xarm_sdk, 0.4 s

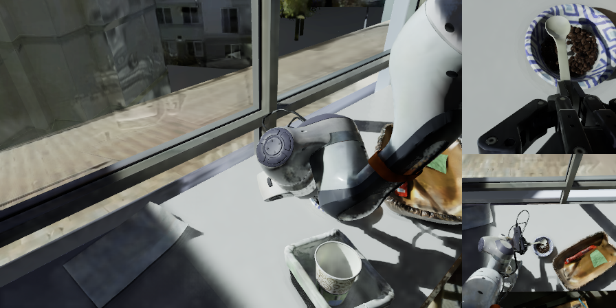R 534 -47 95, -1 -62 -79, -100 6 -3, 10. Camera 333 551 649, 51 -65 -56, -81 -58 -6
arm.set_servo_cartesian([534.3, -46.6, 95.4, -177.6, -38.0, -95.1])
arm.set_gripper_position(98)

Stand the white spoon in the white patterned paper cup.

arm.set_servo_cartesian([522.2, -47.0, 105.8, -179.9, -38.1, -93.4])
arm.set_gripper_position(0)
